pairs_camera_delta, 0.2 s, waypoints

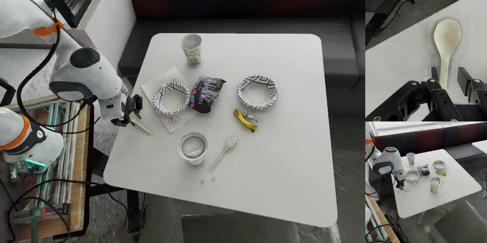R -184 -6 830, 16 44 88, 63 -74 25, 32. Camera 733, -17 -45 -88

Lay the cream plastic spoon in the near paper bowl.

position x=+3 y=+8 z=+16 rotation rx=+0.0 ry=-0.2 rz=-0.4 grip=-1
